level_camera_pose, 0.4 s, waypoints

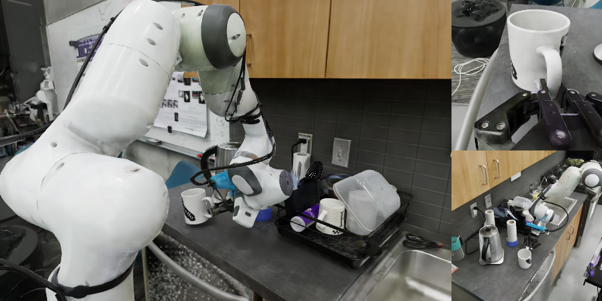R -49 456 938, -62 51 60, 69 -2 73, 17. Camera 520, 0 25 97, 100 1 0
R488614485438551560569498573017

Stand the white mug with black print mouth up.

R485618490439551561570498571000
